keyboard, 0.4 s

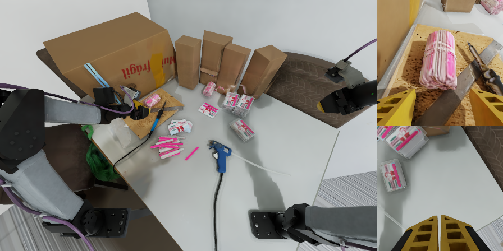R 425 328 265, -14 92 37, 94 1 33, 0. L -225 518 416, 59 53 60, 77 -16 -61, 62. Camera 547, 0 86 51, 100 0 0

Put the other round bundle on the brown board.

L> d49 r25 w8 i1 q2
